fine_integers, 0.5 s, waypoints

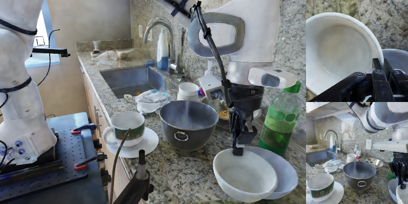R 505 -402 304, -8 -16 -98, 49 85 -17, 7. Camera 160 -680 631, 35 82 -45, 92 -39 0
50543,-40226,30375,-7964,-29895,2658,682

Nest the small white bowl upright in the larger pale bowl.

59775,-37417,31582,-7982,-29740,2841,0
